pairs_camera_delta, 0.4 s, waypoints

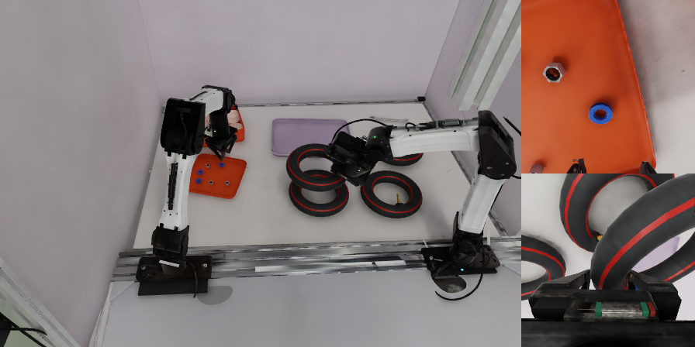R 250 -3 1141, -8 16 98, -86 -50 1, 43. L -126 -70 1312, 4 68 73, 51 -64 57, 33. Camera 939, 0 -71 -71

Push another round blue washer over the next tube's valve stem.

R: position x=+0 y=+4 z=+3 rotation rx=-0.4 ry=+0.6 rz=+0.1 grip=-11 | L: position x=-10 y=+13 z=+11 rotation rx=-2.8 ry=-3.1 rz=-0.8 grip=+1
